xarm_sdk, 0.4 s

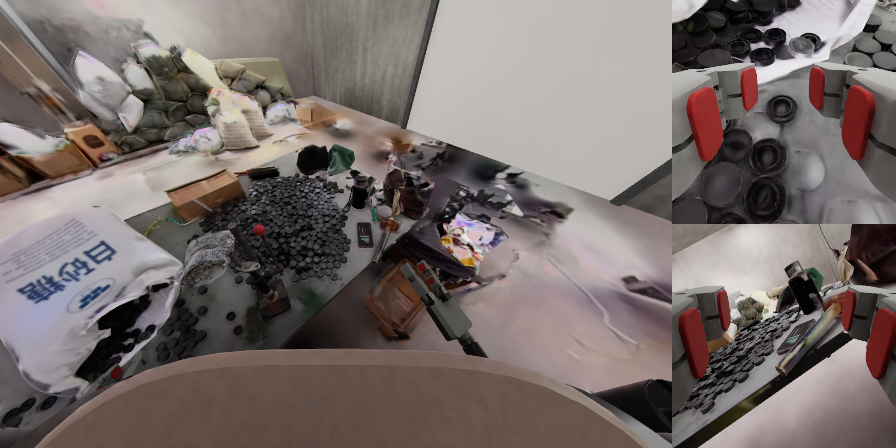R 456 -307 132, 92 39 10, 38 -76 -53, 106. L 139 709 40, 69 44 -57, 52 -85 -3, 53. Base. Camera 76 1 823, 66 1 -75, 0 -100 -1
right.set_servo_cartesian([456.2, -307.2, 131.7, -79.7, -57.5, -75.7])
right.set_gripper_position(850)
left.set_servo_cartesian([138.5, 708.6, 39.6, -177.2, -55.0, 29.1])
left.set_gripper_position(423)
base.move(0.0, 0.0, 0.0)

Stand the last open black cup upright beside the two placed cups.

right.set_servo_cartesian([456.4, -307.1, 131.7, -79.7, -57.5, -75.7])
left.set_servo_cartesian([137.0, 707.1, 41.9, -177.2, -55.0, 29.1])
left.set_gripper_position(409)
